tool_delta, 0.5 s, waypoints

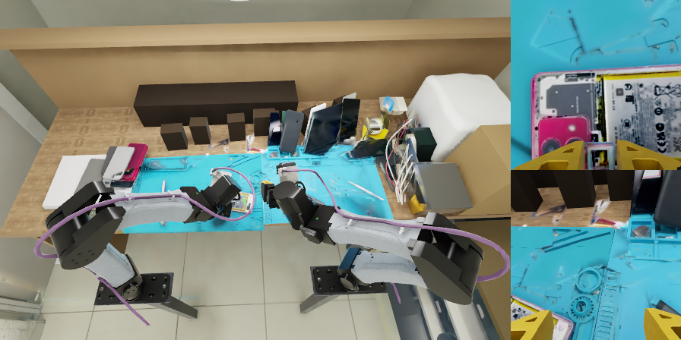R 59 714 409, -29 45 85, 96 16 24, 48. L -115 803 397, 6 82 57, 98 7 -20, 14. Camera 850, 0 84 54, 100 0 0

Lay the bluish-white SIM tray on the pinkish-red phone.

R500500500500500500501 L536508486496515493496
